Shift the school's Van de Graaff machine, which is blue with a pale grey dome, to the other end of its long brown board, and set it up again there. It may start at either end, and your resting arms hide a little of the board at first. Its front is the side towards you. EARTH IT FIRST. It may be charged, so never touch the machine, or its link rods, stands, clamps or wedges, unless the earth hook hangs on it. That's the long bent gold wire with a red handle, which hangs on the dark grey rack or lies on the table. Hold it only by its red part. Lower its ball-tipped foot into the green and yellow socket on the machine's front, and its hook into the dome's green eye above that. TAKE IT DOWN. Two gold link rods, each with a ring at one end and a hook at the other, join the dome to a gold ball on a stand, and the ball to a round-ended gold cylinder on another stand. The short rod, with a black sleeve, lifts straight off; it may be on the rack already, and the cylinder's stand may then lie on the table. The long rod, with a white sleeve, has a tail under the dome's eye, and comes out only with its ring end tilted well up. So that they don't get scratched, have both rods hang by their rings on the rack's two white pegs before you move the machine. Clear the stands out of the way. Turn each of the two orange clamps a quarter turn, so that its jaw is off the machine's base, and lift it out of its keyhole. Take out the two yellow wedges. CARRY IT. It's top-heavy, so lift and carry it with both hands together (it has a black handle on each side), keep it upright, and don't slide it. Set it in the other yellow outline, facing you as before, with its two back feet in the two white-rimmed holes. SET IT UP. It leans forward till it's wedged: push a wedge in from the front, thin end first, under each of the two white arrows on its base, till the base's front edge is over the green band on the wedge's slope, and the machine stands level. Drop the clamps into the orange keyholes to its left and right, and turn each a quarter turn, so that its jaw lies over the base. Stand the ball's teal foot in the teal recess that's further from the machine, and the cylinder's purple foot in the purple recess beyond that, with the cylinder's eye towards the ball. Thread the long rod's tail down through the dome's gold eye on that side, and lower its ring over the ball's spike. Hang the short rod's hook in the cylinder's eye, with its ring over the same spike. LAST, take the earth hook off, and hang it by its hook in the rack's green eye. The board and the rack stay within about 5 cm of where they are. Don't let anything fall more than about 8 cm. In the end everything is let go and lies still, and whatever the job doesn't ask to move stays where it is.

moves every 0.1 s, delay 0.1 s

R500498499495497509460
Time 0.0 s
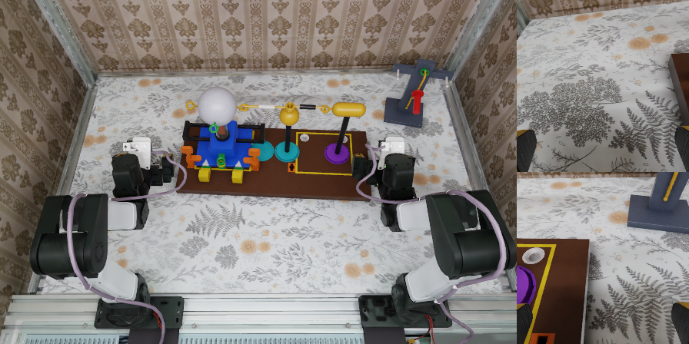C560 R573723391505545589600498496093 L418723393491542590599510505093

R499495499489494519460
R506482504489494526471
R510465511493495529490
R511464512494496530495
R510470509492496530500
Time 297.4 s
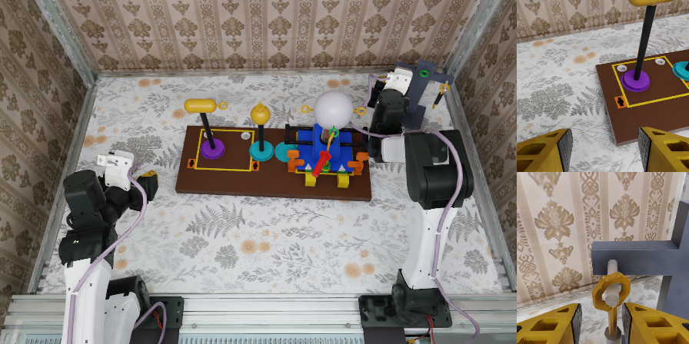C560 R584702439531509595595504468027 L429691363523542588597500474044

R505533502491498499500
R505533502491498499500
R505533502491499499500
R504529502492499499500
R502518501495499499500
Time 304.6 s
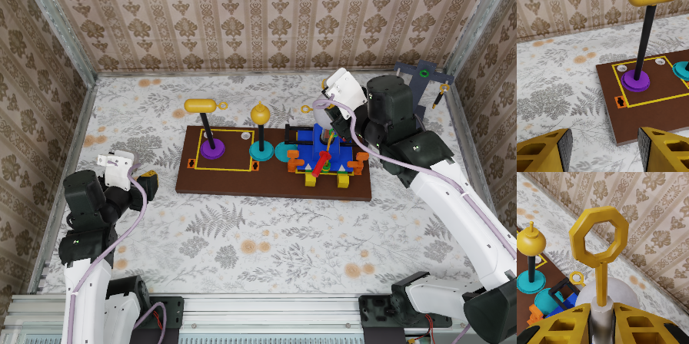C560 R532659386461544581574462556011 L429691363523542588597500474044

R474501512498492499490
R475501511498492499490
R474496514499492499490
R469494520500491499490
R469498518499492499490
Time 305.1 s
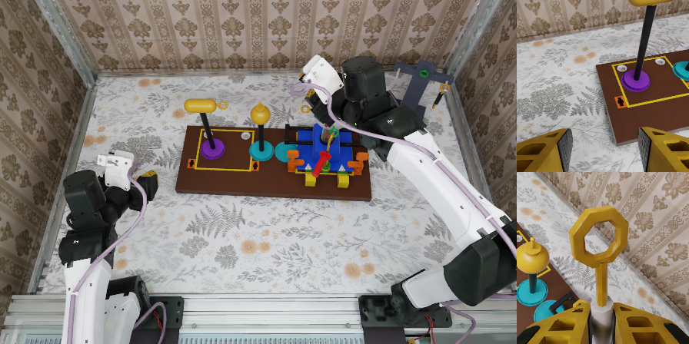C560 R522662396457548576568462562011 L429691363523542588597500474044

R474499513499493499490
R479496507499494500490
R487500501499495501490
R493505497498496500490
R496508495498496500490
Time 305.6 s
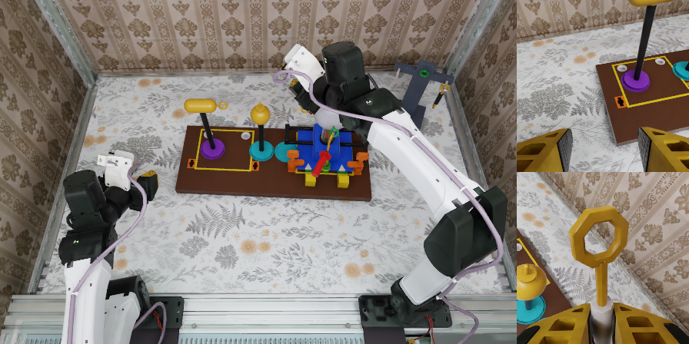C560 R515663403455549574564461566011 L429691363523542588597500474044

R497511496498496500490
R498514497498497500490
R498516497497497500490
R498515497498497500490
R498512498498498501490
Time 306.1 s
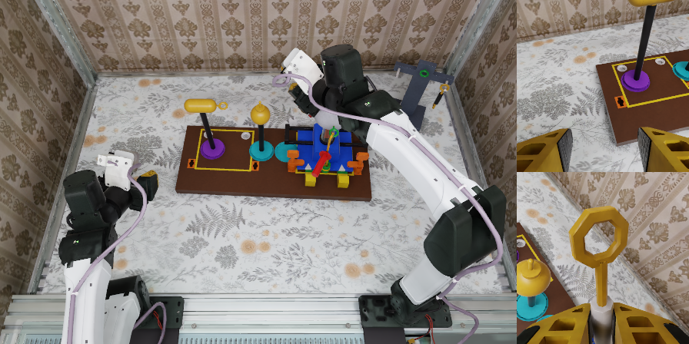C560 R515666403454551573563461567011 L429691363523542588597500474044

R499510498
R499507498
R499505498
R499506498
R499506498
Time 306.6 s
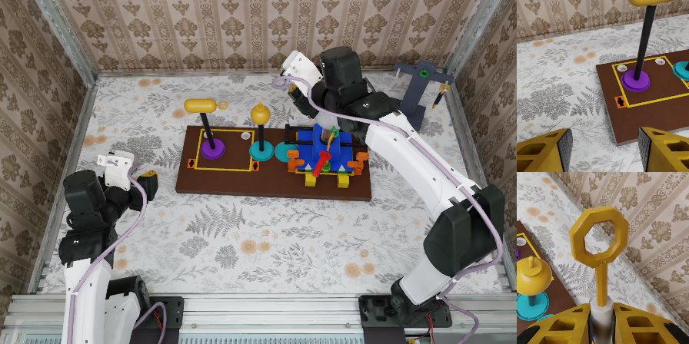C560 R514667403453551572562461568011 L429691363523542588597500474044

R500505498
R500502499
hold
R501498500
R501498499
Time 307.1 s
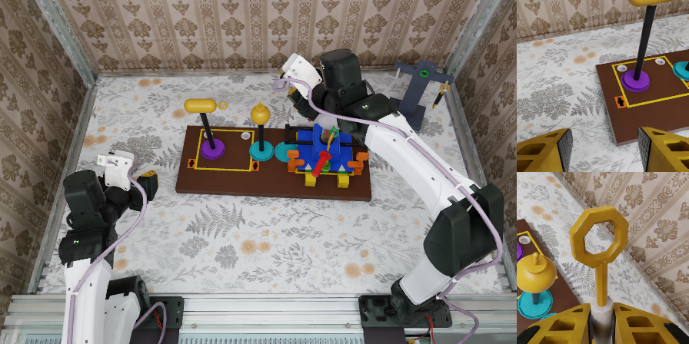C560 R514669402452552571562462569011 L429691363523542588597500474044

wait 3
R500498499
R501500498502501501490
R501501497503502502490
R501500497502502502490
R501490498504502503490
R501484498504501503490
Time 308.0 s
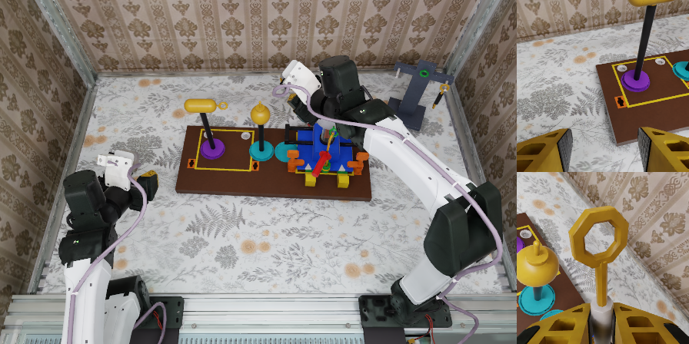C560 R514674402452553570562463570011 L429691363523542588597500474044

R501484498504501502490
R502485497503501502490
R502485497503501502490
R502487497503501502490
R501491499
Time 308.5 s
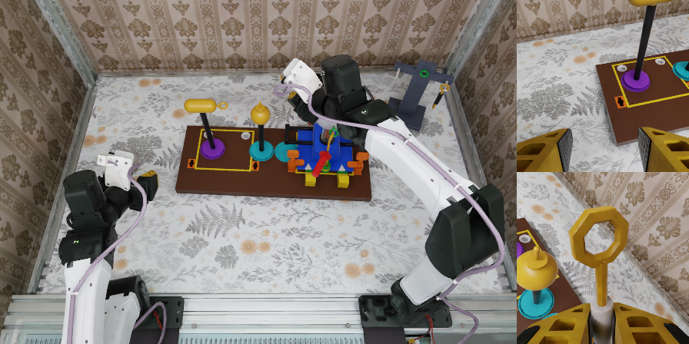C560 R514671402452551571563463569011 L429691363523542588597500474044

R500497500
hold
R500503501
R500502501
R500502501
R500502501
R500502501
R500502501
R500502501
R500502501
R500502501
R500502501
R500502501
R500502501
R500502501
hold
R499502500
R499505501
R500508502499501499490
R500511502
R499513503498501498490
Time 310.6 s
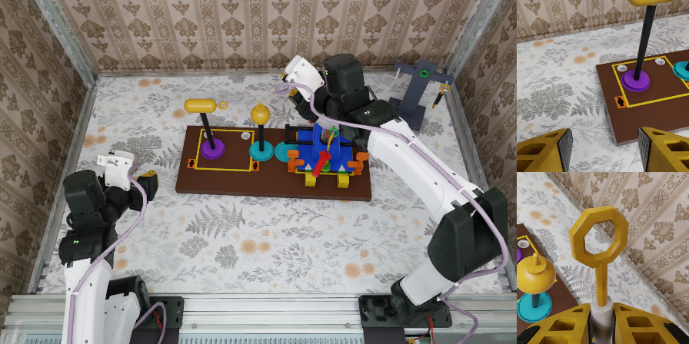C560 R515669402452549573564462567011 L429691363523542588597500474044

R498515504
R500511502499500499490
R501504499501499500490
R502499497503499501490
R502497497503499501490
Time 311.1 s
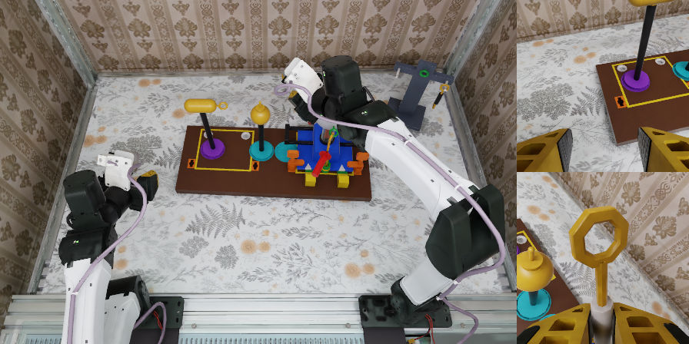C560 R515672403453550573564462567011 L429691363523542588597500474044

R501499496
R502501496501499500490
R503504496
R504507497499499499490
R504510497
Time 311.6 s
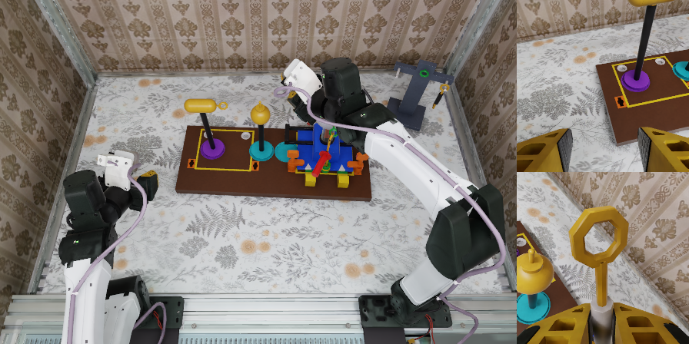C560 R514673403452549573564462567011 L429691363523542588597500474044

R504508498
R504506499
R504503499
R504500500
R504500500
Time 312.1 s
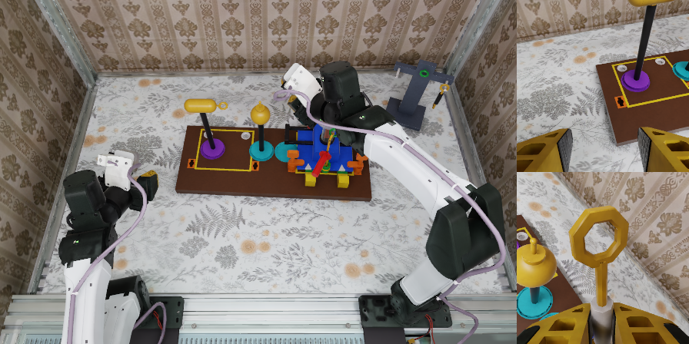C560 R515675402453550572563463568011 L429691363523542588597500474044

R504500500
R503499500
R503499499
R502499498
R502499498
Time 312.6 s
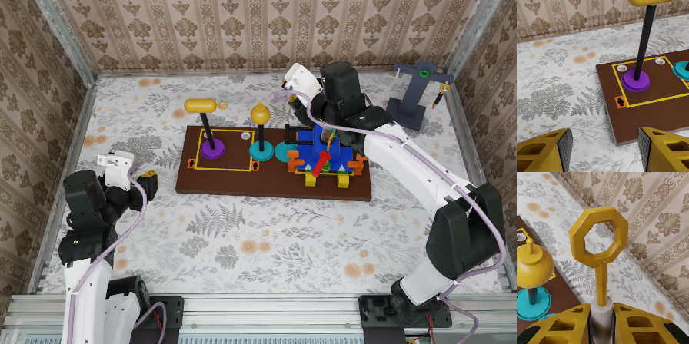C560 R515675403453549573564462567011 L429691363523542588597500474044

R502500498
R502499498
R502500498
R502500498
R501500498
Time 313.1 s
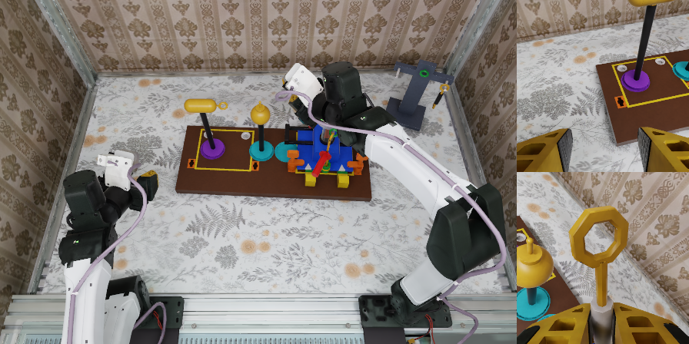C560 R515675403452549573563462567011 L429691363523542588597500474044

R501501499
R500502499
R500502499
R500502499
R500502499
R500502499
R500502499
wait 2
R500502499
hold
R501505499497501494490
R501508499496502489490
R498509499496502486490
R497511502497503484490
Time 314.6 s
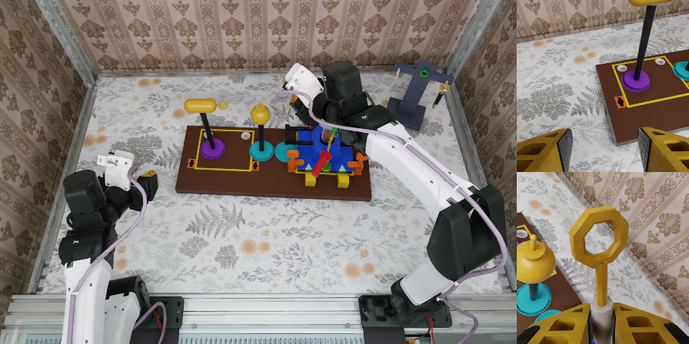C560 R515675402453552572562461568011 L429691363523542588597500474044

R497512505498503487490
R496512505498503487490
R495513505497502486490
R496512505497502488490
R496512504498502487490
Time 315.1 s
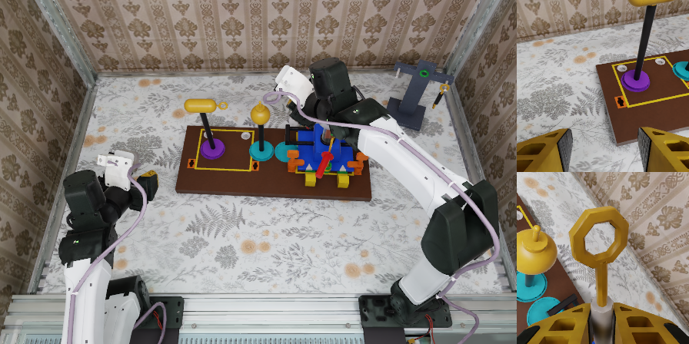C560 R514676402462559571556453569011 L429691363523542588597500474044

R496511504498502486490
R495512504498503483490
R496513504497503481490
R496513504497503479490
R496513504497502477490
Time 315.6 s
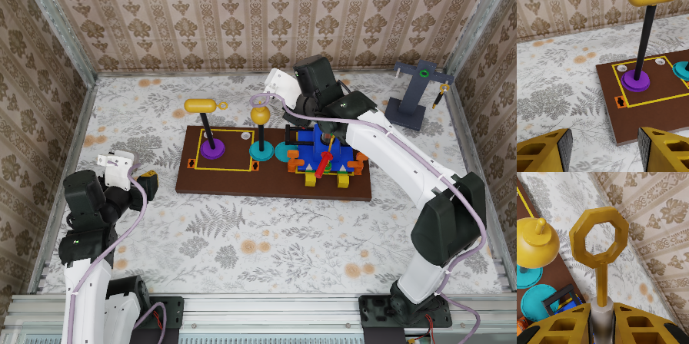C560 R512678402471565570549447569011 L429691363523542588597500474044

R497513504498502476490
R498512504498502476490
R498511504499502477490
R498510504500502478490
R497508505501501482490
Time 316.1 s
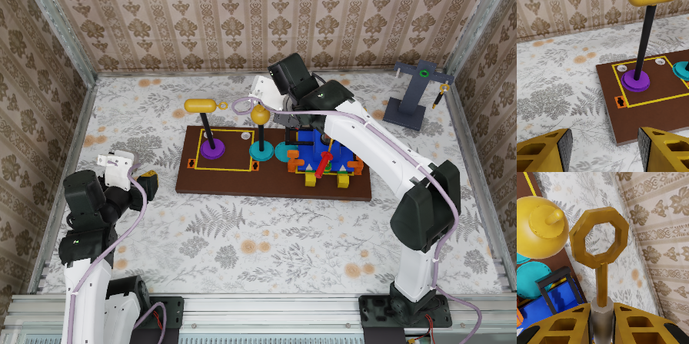C560 R510681402488573567534439572011 L429691363523542588597500474044

R496507506501501487490
R494505507501501490490
R494504507502501493490
R494503507502501494490
R495502506503501496490
